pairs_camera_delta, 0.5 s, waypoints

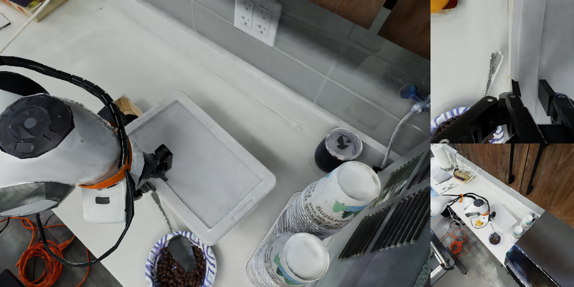R -122 79 600, 15 28 95, 71 -70 9, 27. Camera 707, 0 -46 -89

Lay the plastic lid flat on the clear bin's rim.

position x=+0 y=-3 z=-4 rotation rx=-0.1 ry=+0.0 rz=-0.1 grip=+19
